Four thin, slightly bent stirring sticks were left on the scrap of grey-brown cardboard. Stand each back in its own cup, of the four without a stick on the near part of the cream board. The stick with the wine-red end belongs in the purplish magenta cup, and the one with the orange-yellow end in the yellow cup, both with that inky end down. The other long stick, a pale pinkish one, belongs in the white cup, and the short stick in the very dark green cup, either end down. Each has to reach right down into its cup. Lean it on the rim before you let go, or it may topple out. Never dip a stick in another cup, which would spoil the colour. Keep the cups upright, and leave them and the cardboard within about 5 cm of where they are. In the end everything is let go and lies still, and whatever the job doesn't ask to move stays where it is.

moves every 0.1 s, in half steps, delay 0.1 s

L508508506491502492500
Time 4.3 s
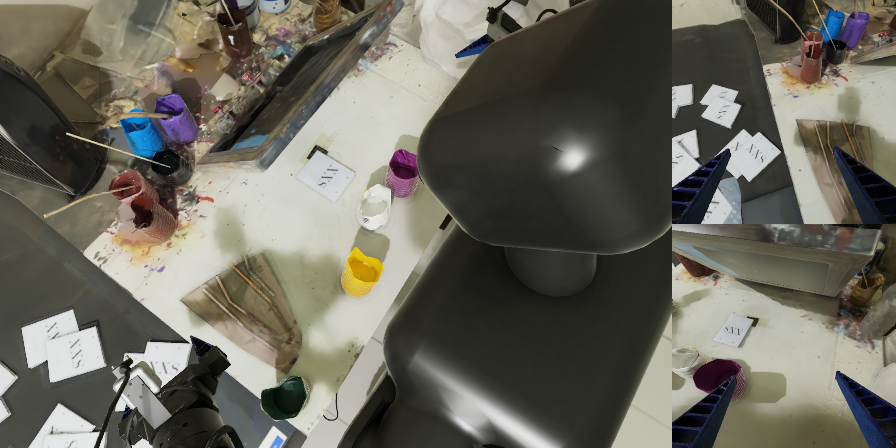C570 R553680392420557519523500597104e643625324 L427681256447557563576500565103e511655173

L517514512482502484500
L538530536470506476476
L556550552457508468476
L564558564456510466460
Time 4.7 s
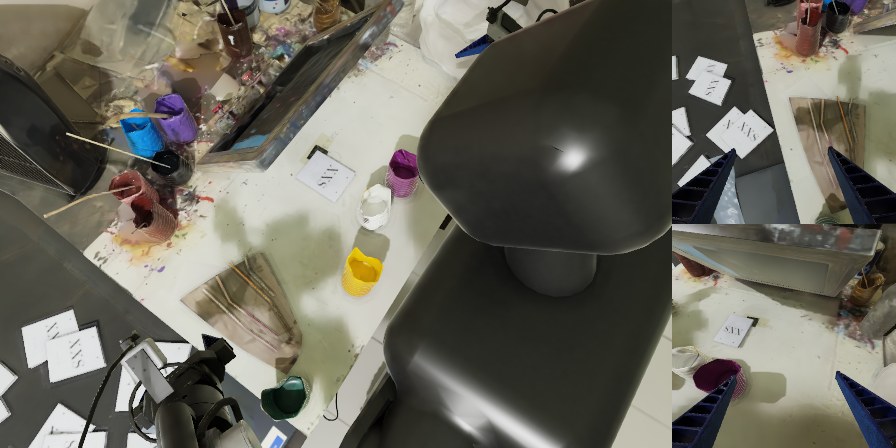C570 R553680392420557519523500597104e643625324 L433688259459576551577499564086e497655176

L563564562459510469465
L563568554463510474460
L563568547467508476472e424496590
L570578540468506477480e443496584
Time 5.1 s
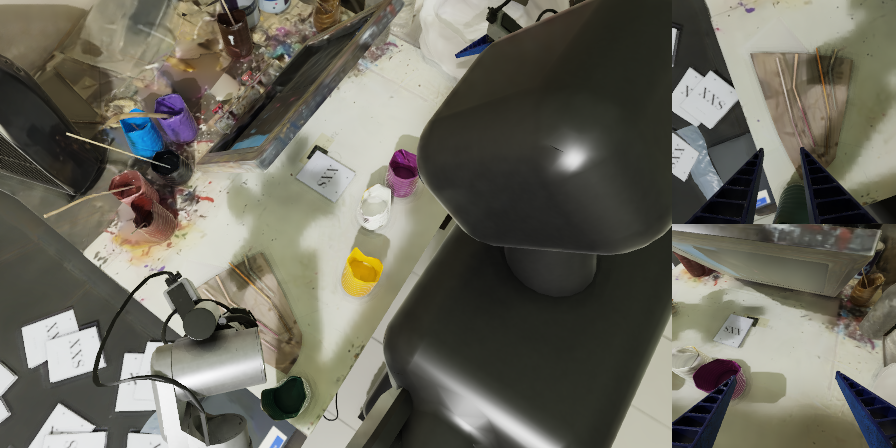C570 R553680392420557519523500597104e643625324 L447702271481594527580499560032e473657195

L571586532466506479491
L574586527471506480500
L567580517476504484500e494512565
L546558508484502490500e487496537
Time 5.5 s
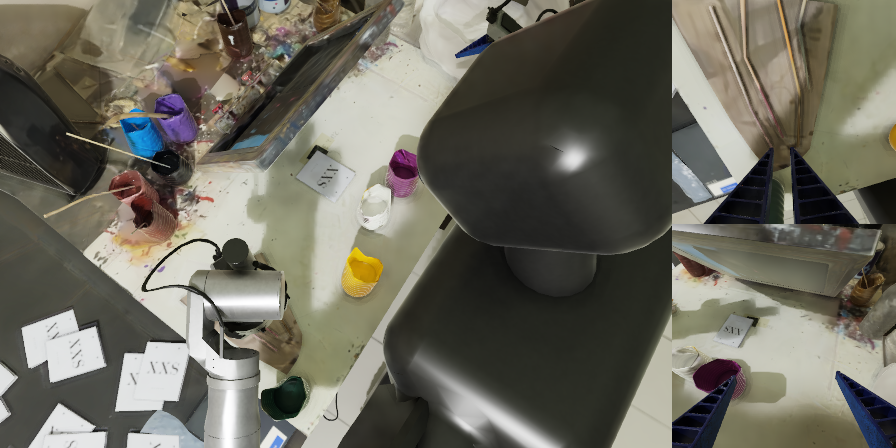C570 R553680392420557519523500597104e643625324 L462719277496600506582500557018e467659212

L524536504491502495500
L513516503
L506504501
L501500502e493494504
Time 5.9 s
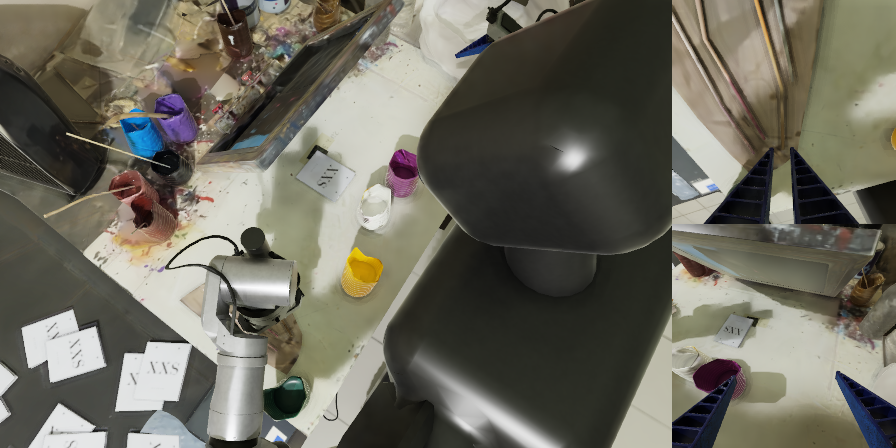C570 R553680392420557519523500597104e643625324 L467726278500600500583500556018e466659216

Le493494504
hold
hold
hold
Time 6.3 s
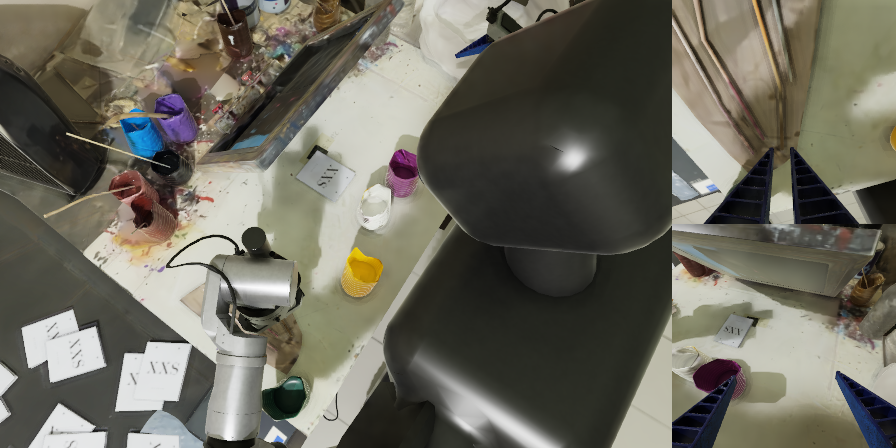C570 R553680392420557519523500597104e643625324 L467726278500600500583500556018e466659216

L498512501
L497524503
L500534500
L500540500499498498500e488488502
L502536499e484484503
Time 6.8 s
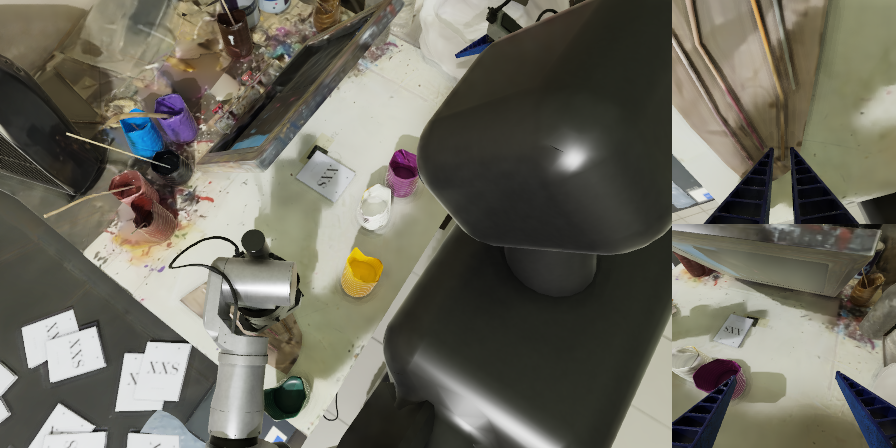C570 R553680392420557519523500597104e643625324 L467731279500600500582499557018e466659217

L495528497
L499520498
L502514499
L502510499
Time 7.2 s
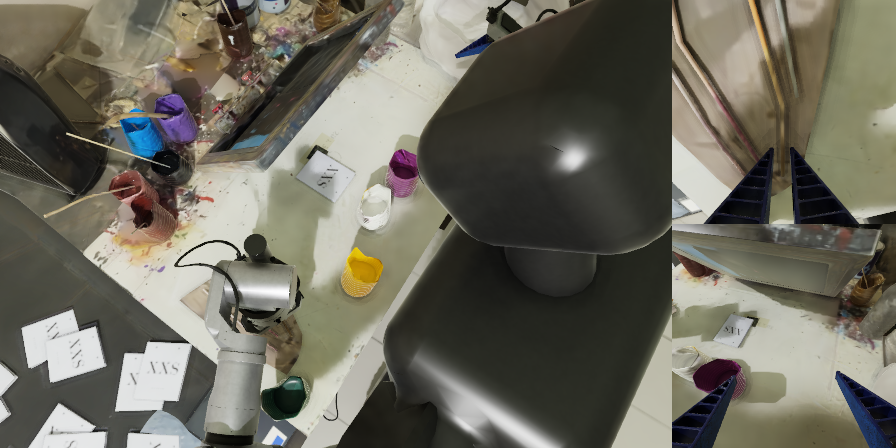C570 R553680392420557519523500597104e643625324 L466736278500600500582500557018e465658217

L502506499
L502504499500500500482e490490501
L502502499500500500482e490490501
L495502494498500504494
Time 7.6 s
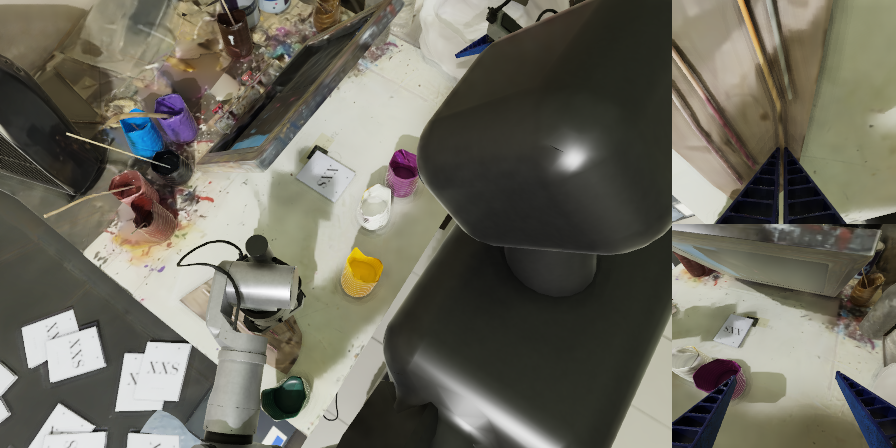C570 R553680392420557519523500597104e643625324 L467737279501600501582499557004e464658217

L496502495
L499502496
L500502497
L500488497
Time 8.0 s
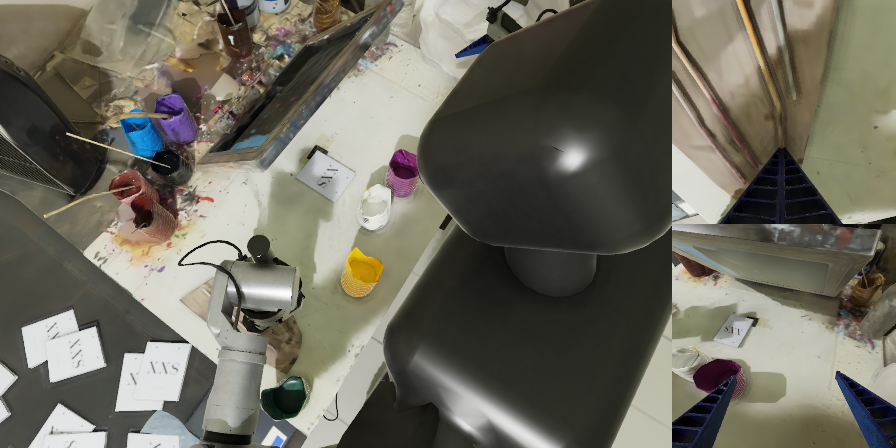C570 R553680392420557519523500597104e643625324 L467737279500600500582500557002e464657217

L500474497
L501438504
L499412508
L496424511e463456505
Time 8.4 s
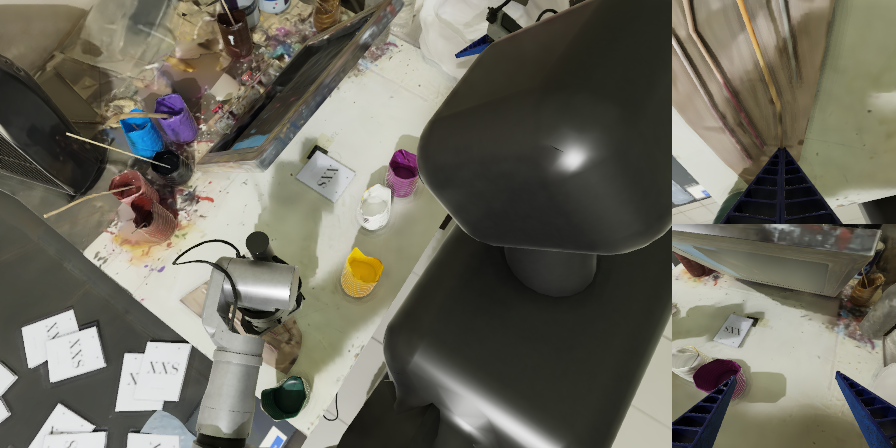C570 R553680392420557519523500597104e643625324 L467729277500600498582501558002e462655217

L498446510e464454507
L498472507
L501490507
L503496503
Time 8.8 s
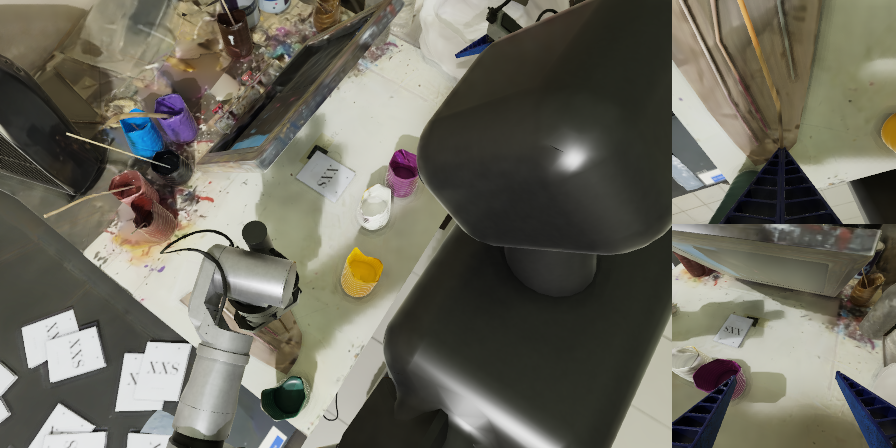C570 R553680392420557519523500597104e643625324 L466720278500600499582501558002e457648217

L501496504
L500498503
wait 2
L513484500500502497498
L524468498499502496498
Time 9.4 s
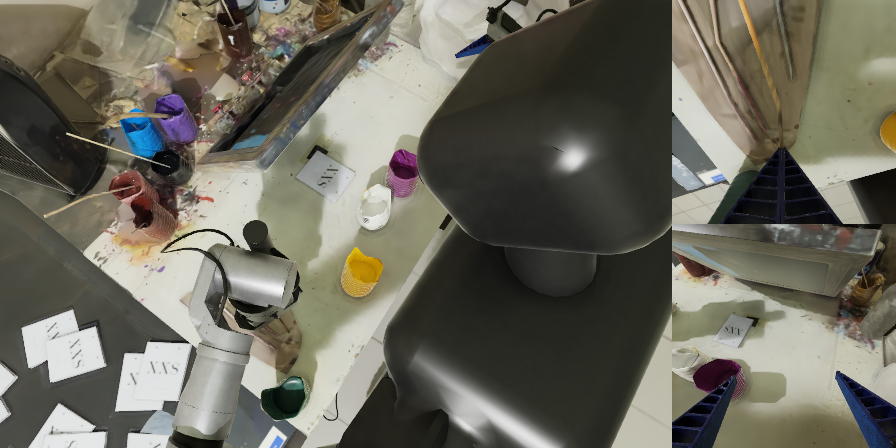C570 R553680392420557519523500597104e643625324 L467719278500600500582500557002e456648218

L546436496497510484498
L567412493496518470498e467448517
L573400494492520460498e463438531
L573400491486522455498
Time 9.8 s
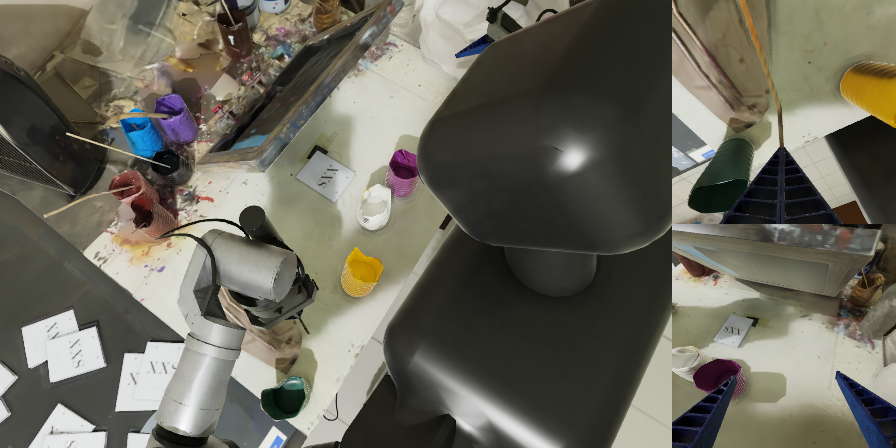C570 R553680392420557519523500597104e643625324 L478708276514599496585490551002e453643219

L578402490480522451498
L582406489476520447498
L587414485471516449498e496478564
L591422484465514451498e500478562
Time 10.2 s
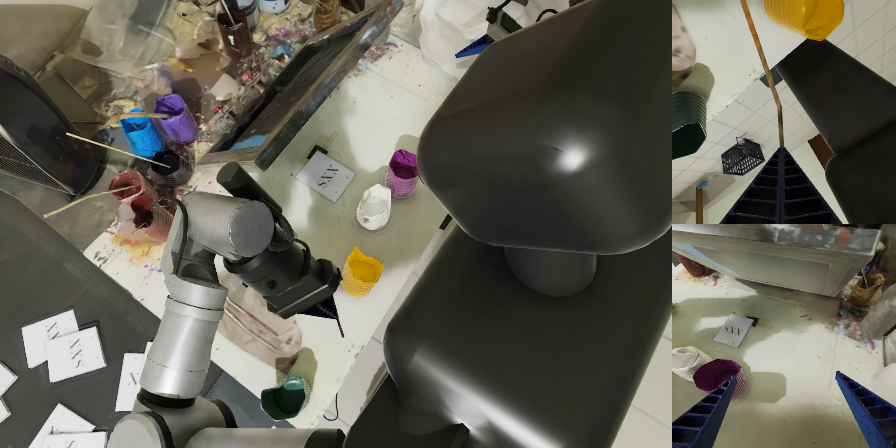C570 R553680392420557519523500597104e643625324 L496686273548585477584463541002e450638230

L585450486469510463498
L578472487474504475498
L558490491484502484498e505500522
L539506496494502492498e497484513
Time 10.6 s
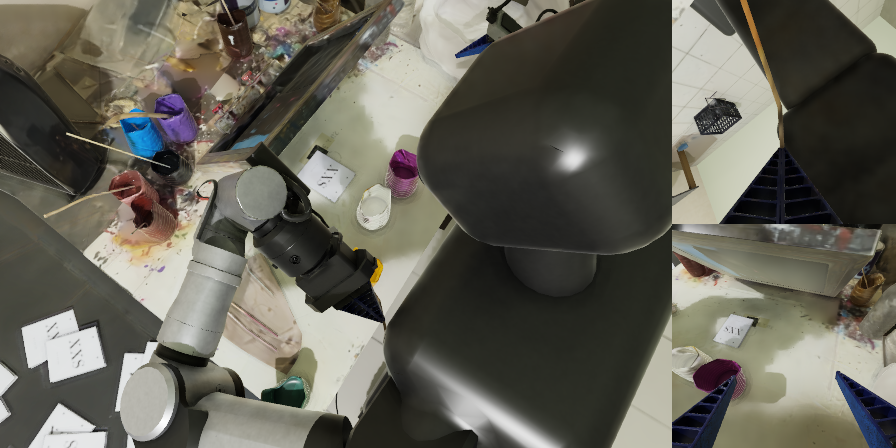C570 R553680392420557519523500597104e643625324 L516674269568559456573449545002e452638241

L513508497
L503502497
hold
hold
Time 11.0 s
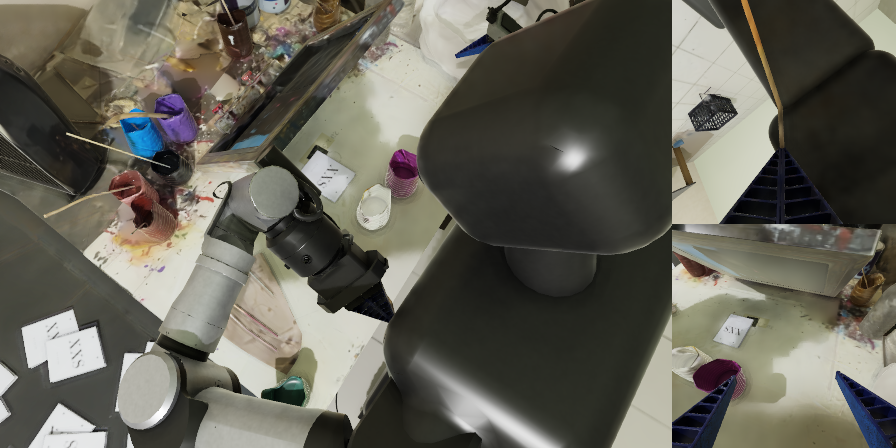C570 R553680392420557519523500597104e643625324 L519674269569557455573449546002e452636243

L498512504
L495522507
L490540513e503492516
L488554520497500500498e505492525
L484558521
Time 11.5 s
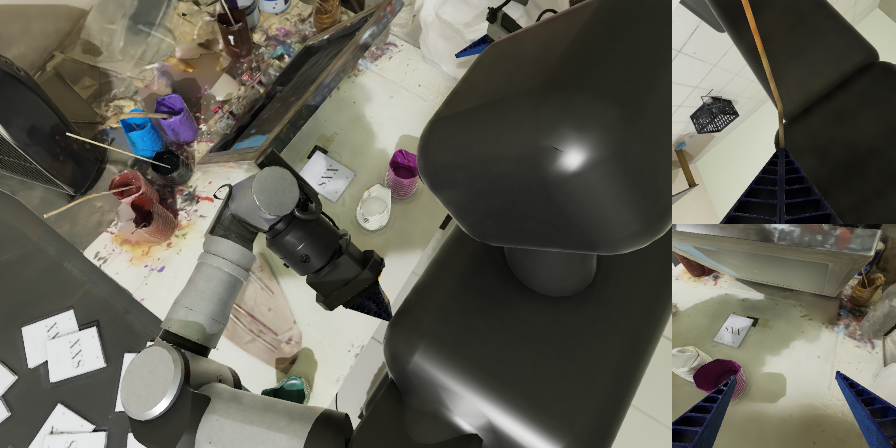C570 R553680392420557519523500597104e643625324 L518680271569557454573448545002e453636245

L485558520
L488550517
L490542513e508492525
L492530509e501480523
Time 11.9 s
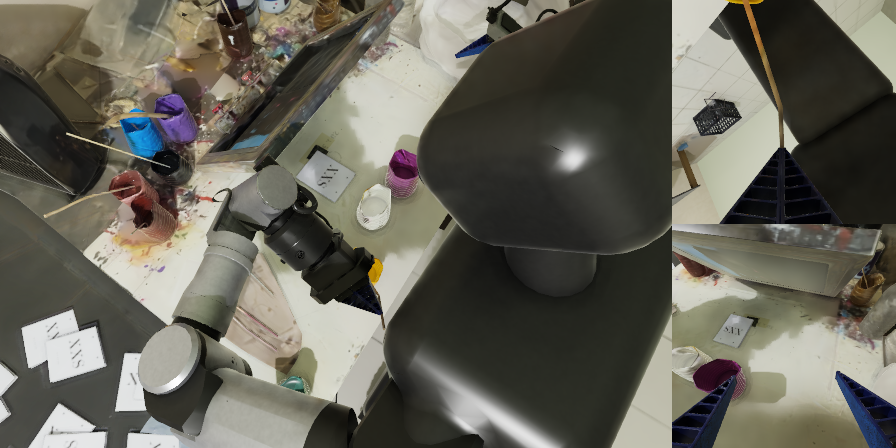C570 R553680392420557519523500597104e643625324 L516691275568556454573448545002e455638249

L491522508
L497514505
L498508504
L498504501500500500516e499486508
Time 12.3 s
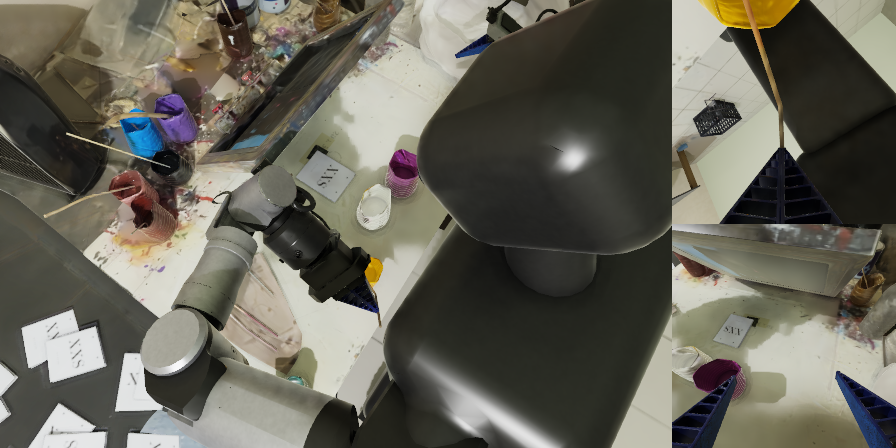C570 R553680392420557519523500597104e643625324 L515695276568557454573449546002e455636252

L500504500500500500516e498486507
L496504498498500501511
hold
hold
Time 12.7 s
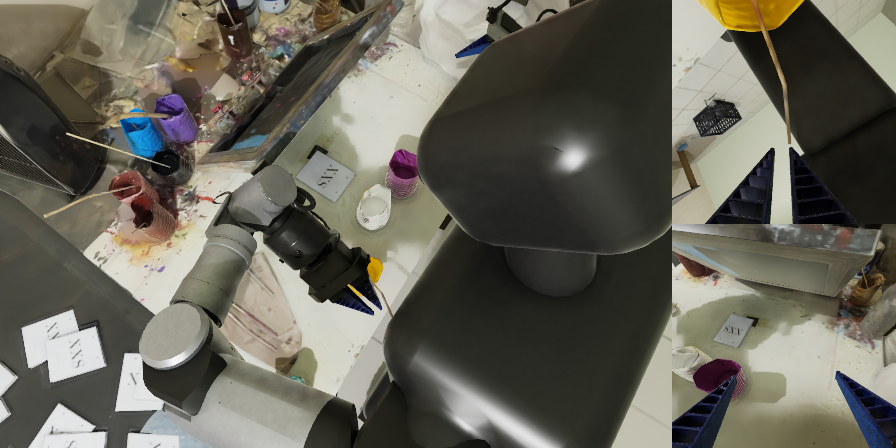C570 R553680392420557519523500597104e643625324 L514695277568556454573449546016e455634253

hold
hold
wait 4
L485490507
L469480516501500502500
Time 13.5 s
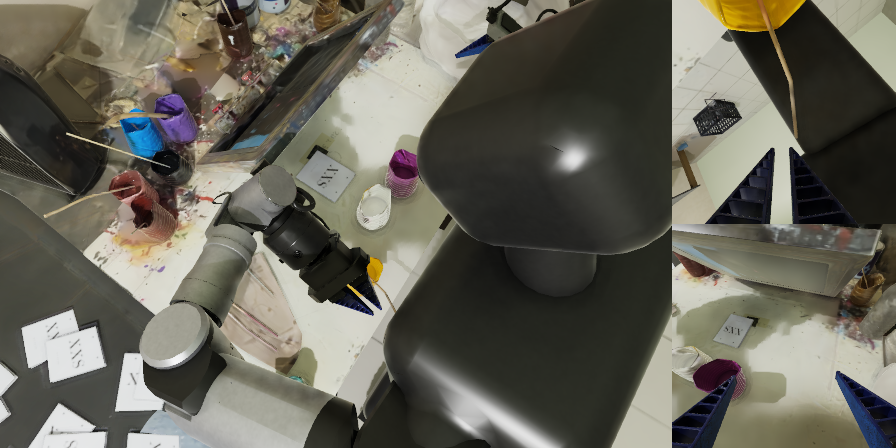C570 R553680392420557519523500597104e643625324 L514695277568556453573449546016e455633253

L427486527516498516500
L392496533526496528500e468434477
L375510531528494537500e467430467
L371526527527492542500
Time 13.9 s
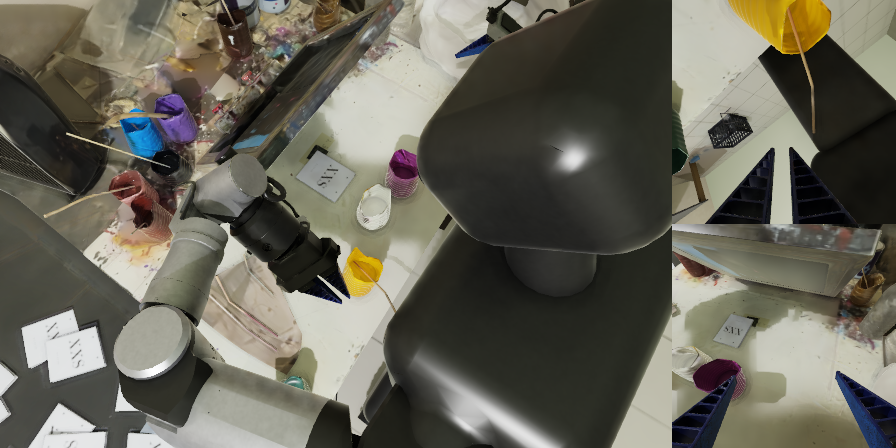C570 R553680392420557519523500597104e643625324 L497694282561570463578454542016e451626250

L370536522524490545500
L375542521522488545500
L379550520517486543500
L380554519515486542500
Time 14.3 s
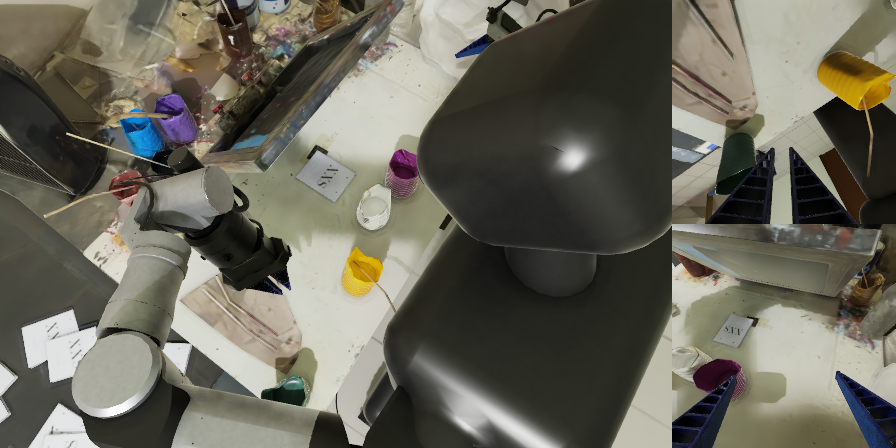C570 R553680392420557519523500597104e643625324 L473701287539590479587472541016e447618244

L383562519512486539500
L386568517508484535500e504532499
L406570509503486526500e509544508
L427566509503490516500
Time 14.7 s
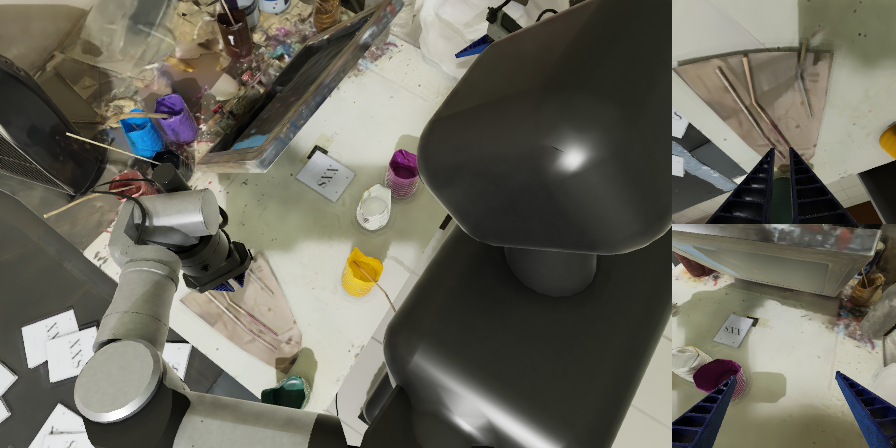C570 R553680392420557519523500597104e643625324 L447715291512599491587494548016e447620242

L448548507502494509500
L469534500
L484516500
L496504498
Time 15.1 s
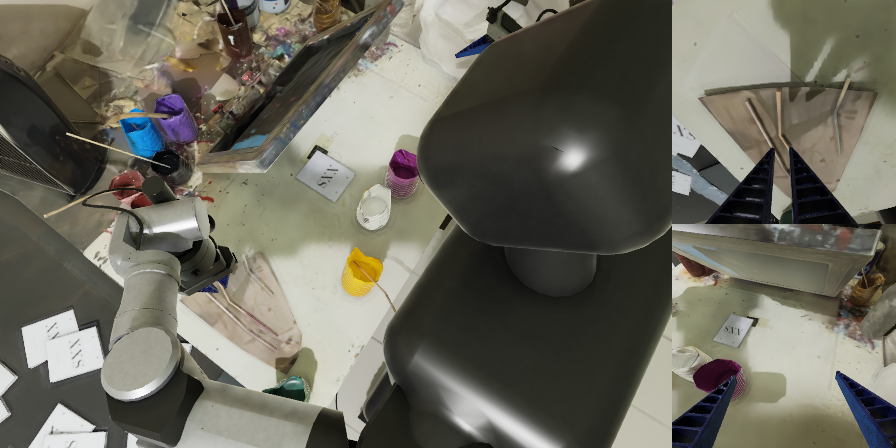C570 R553680392420557519523500597104e643625324 L436725293505600493585499552016e449627245

hold
hold
L500510500
L500522500
L499534498
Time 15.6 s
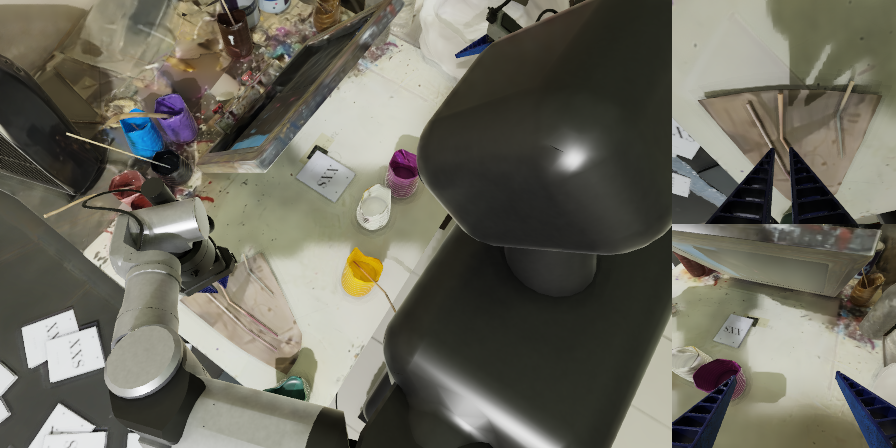C570 R553680392420557519523500597104e643625324 L435727293505600493585499552016e450628246

L497538497
L497534497
L497530497
L499520498
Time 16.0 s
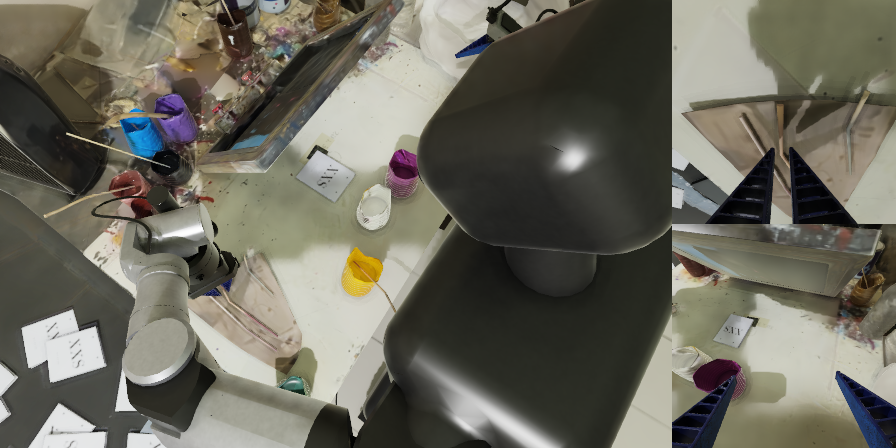C570 R553680392420557519523500597104e643625324 L435734293505600493585499552016e452632248

L500514497
L499508498
L499504498
L497502500498502501483
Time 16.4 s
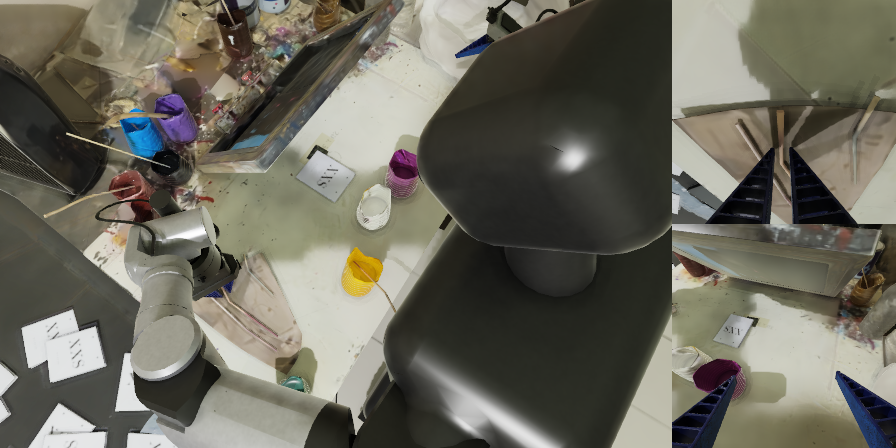C570 R553680392420557519523500597104e643625324 L435737293505600493585499552016e453634249

L498502501498502501483
L504500502500500500495
L504500502
L504500502
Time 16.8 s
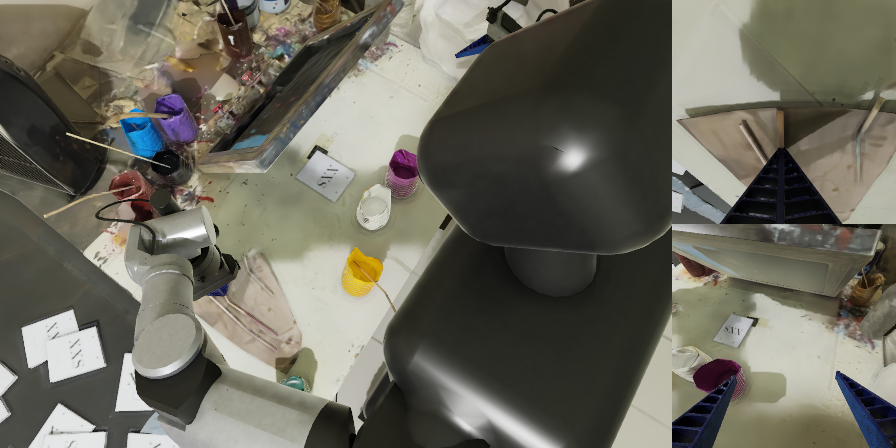C570 R553680392420557519523500597104e643625324 L435737292504600492585501552001e453634249

hold
L500486500
L500472500
L497440503
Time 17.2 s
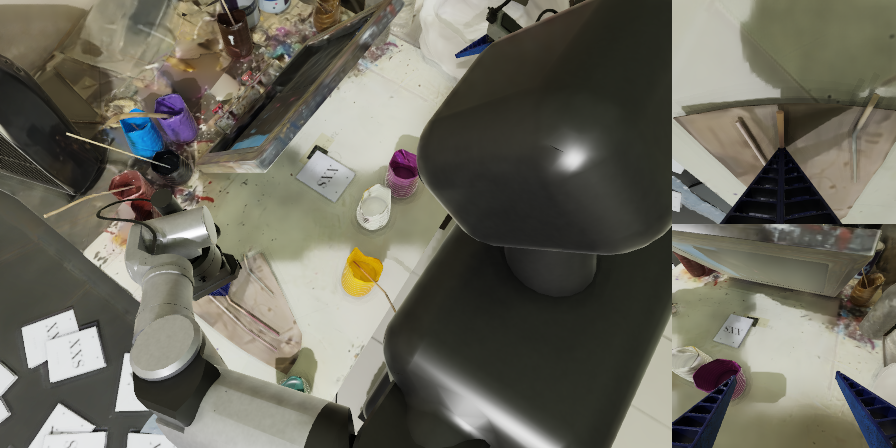C570 R553680392420557519523500597104e643625324 L435735292505600492585500552001e452632248

L498414504
L498424507
L499446506e489480481
L501474502e494496487
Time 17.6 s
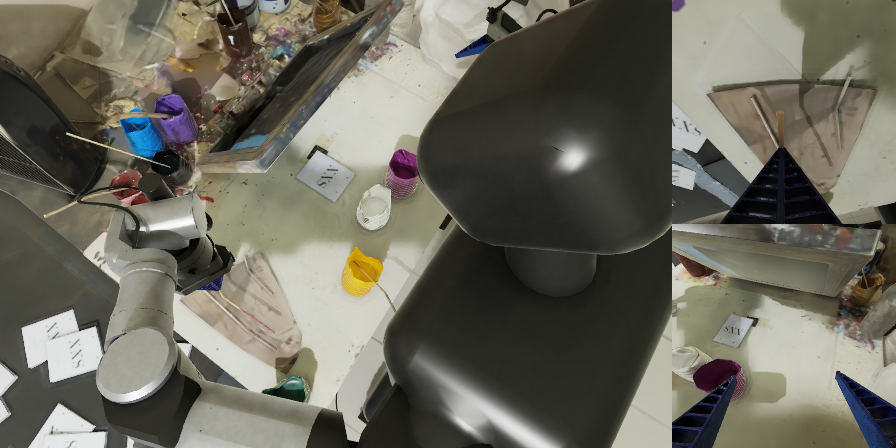C570 R553680392420557519523500597104e643625324 L435722292504600492585501552001e449625245

L500492503
hold
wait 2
L507480505503500500499
L516462513
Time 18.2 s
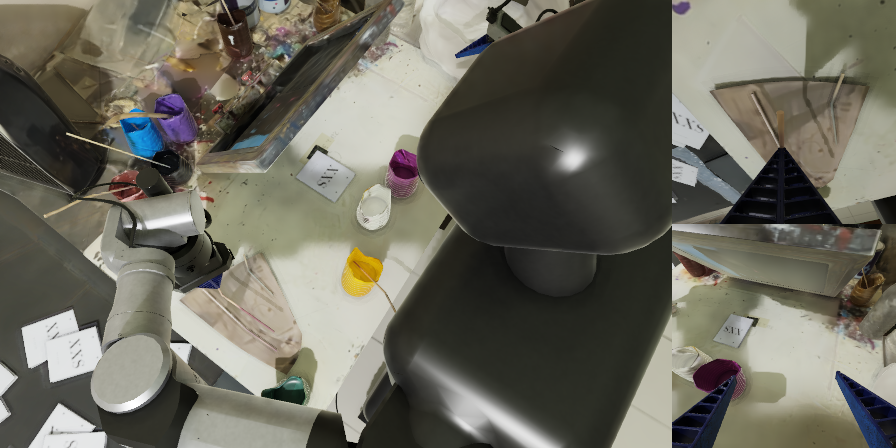C570 R553680392420557519523500597104e643625324 L436719293505600492585500552001e448624243

L544428534514504504499
L568406550526506507499
L586402559539512509499
L598408561545514510499
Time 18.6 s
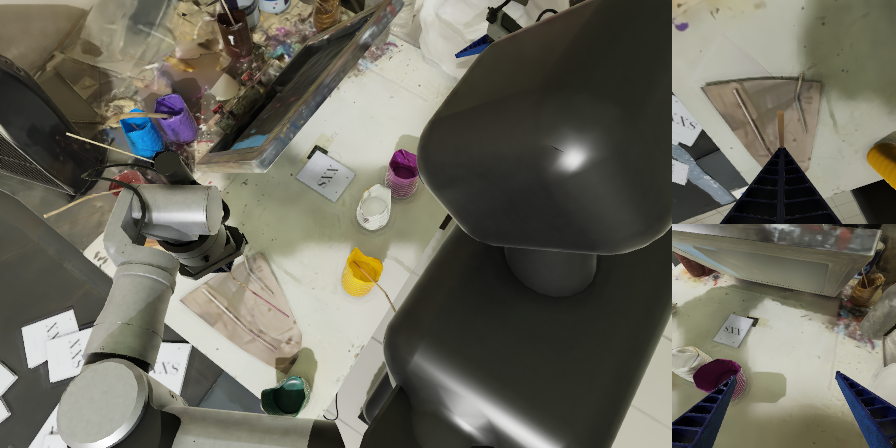C570 R553680392420557519523500597104e643625324 L443707298502600502585497552001e446617238

L608418567550518510499e494492453
L608426574556520511499e498510463
L612438575556522508499
L609444581557522509499
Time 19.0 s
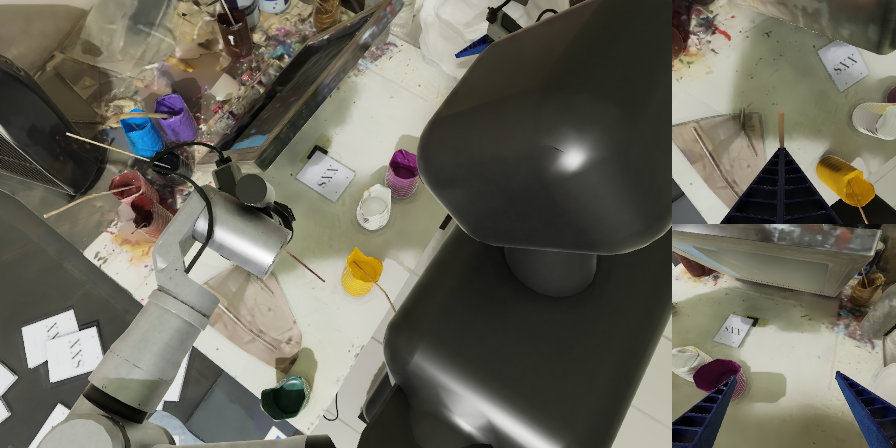C570 R553680392420557519523500597104e643625324 L466688316495590544591486538001e444615228

L607452588556524508499
L610460591553526508499
L601470596549522506499e532606538
L599478600546522506499e546616542
